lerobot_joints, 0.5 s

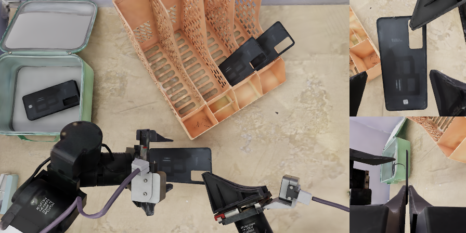R joints 56 54 26 14 33 69, 241 -61 210, 90 37 -21, 0 -50 -86, 3. L joints -27 83 62 -21 54 39, 264 25 208, 0 -92 -40, -100 2 -4, 88. Camera 299 1 713, 13 2 -99, -1 -100 -2
{"right_j1.pos": 56.4, "right_j2.pos": 54.1, "right_j3.pos": 26.0, "right_j4.pos": 14.2, "right_j5.pos": 33.0, "right_j6.pos": 69.4, "right_grip.pos": 3, "left_j1.pos": -27.3, "left_j2.pos": 82.9, "left_j3.pos": 62.3, "left_j4.pos": -21.0, "left_j5.pos": 54.2, "left_j6.pos": 38.5, "left_grip.pos": 99}

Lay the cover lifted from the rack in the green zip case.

{"right_j1.pos": 57.1, "right_j2.pos": 53.9, "right_j3.pos": 24.2, "right_j4.pos": 15.4, "right_j5.pos": 36.3, "right_j6.pos": 70.9, "right_grip.pos": 0, "left_j1.pos": -29.4, "left_j2.pos": 83.5, "left_j3.pos": 60.8, "left_j4.pos": -15.1, "left_j5.pos": 52.1, "left_j6.pos": 36.1, "left_grip.pos": 100}
